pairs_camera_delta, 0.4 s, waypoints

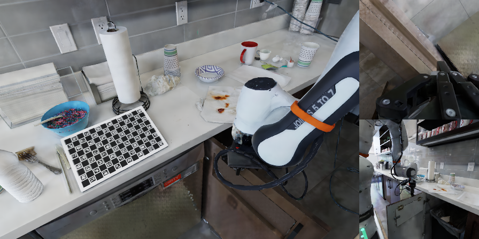R 200 178 682, 3 77 64, -99 -5 11, 0. Camera 525, -5 -76 -65

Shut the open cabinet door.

position x=+70 y=-22 z=+20 rotation rx=-0.9 ry=-8.8 rz=-5.0
